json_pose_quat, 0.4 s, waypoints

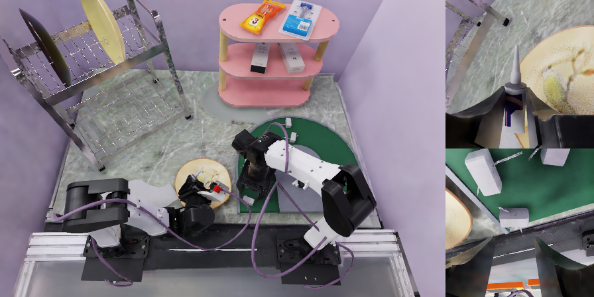R 164 -116 80, -2 -1 -100, -37 -93 2, 49. L 206 73 86, 98 -11 -16, -19 -74 -65, 26. Camera -175 -9 962, 50 -1 -87, 2 -100 3
{"right": {"position": [0.164, -0.116, 0.080], "rotation": [0.008, 0.982, -0.189, -0.006], "gripper": 0.049}, "left": {"position": [0.206, 0.073, 0.086], "rotation": [0.195, -0.698, 0.307, -0.617], "gripper": 0.026}}

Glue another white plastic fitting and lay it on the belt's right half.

{"right": {"position": [0.162, -0.116, 0.056], "rotation": [0.008, 0.984, -0.180, -0.006]}, "left": {"gripper": 0.000}}
